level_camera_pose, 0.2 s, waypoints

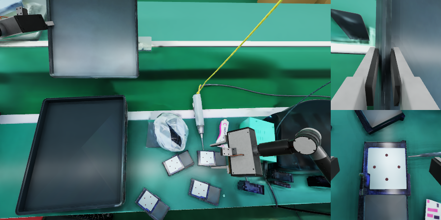R 215 669 111, -57 82 3, 6 0 100, 76. L -414 454 549, 29 52 80, 93 -34 -12, 9. Camera 741, 3 91 42, 100 -4 0
R554667278443582503506500600076 L397613387529552580593466488009

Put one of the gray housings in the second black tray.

R554671278443582503505500600077 L397614387529552580593466488000
